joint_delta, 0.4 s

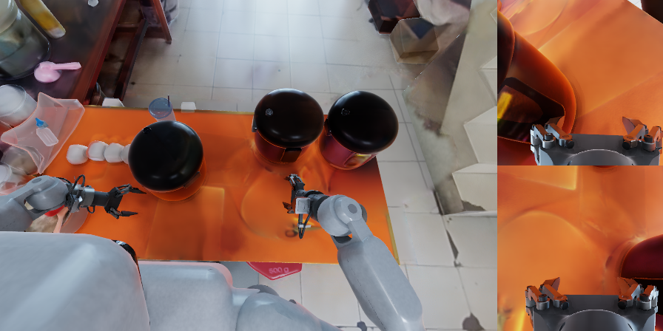R joints 36 -24 -77 133 7 -14 -55, 336 -319 142, 42 27 -87, 90 -1 43, 88. L joints 132 -3 -70 -116 -3 -23 40, 290 233 59, 8 -64 -76, -82 39 -42, 89. Camera 107 -175 931, 38 -1 -92, 3 -100 2

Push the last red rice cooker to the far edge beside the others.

R500500500500500500500501 L501518501524495469502501
